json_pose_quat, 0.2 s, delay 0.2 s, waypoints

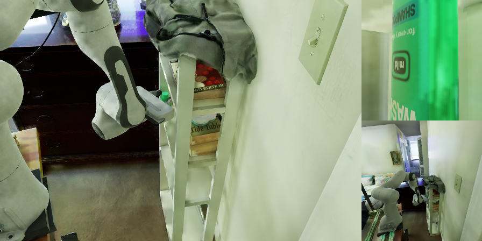R 495 366 -87, 94 34 -3, -34 94 0, 51. Camera 174 -517 622, 30 69 -66, 92 -40 0
{"arm": {"position": [0.495, 0.366, -0.087], "rotation": [0.687, -0.124, 0.706, 0.121], "gripper": 0.051}}

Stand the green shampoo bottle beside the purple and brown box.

{"arm": {"position": [0.485, 0.370, -0.086], "rotation": [0.688, -0.023, 0.726, 0.015]}}
